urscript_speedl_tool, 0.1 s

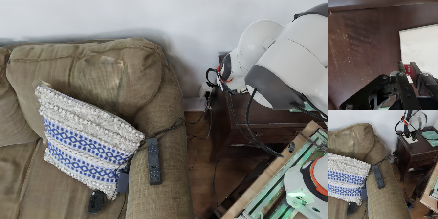R 405 916 604, 30 95 6, 2 -7 100, 14. Camera 965, 0 88 47, 100 0 0

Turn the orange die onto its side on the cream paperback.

speedl(in_tool([-0.010, 0.038, 0.017, 0.08, -0.47, -0.17]), a=5)
rq_move(253)
